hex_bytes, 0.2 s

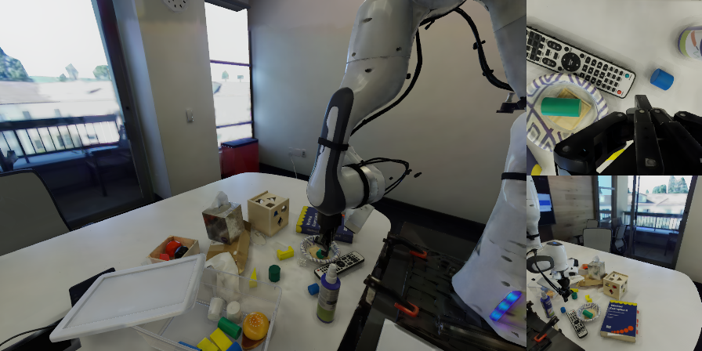R 186 478 531, 0 100 -1, -63 -1 -77, 0. Camera 603, -1 37 93, 100 2 0

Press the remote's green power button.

7FD8108508048087FDFFD
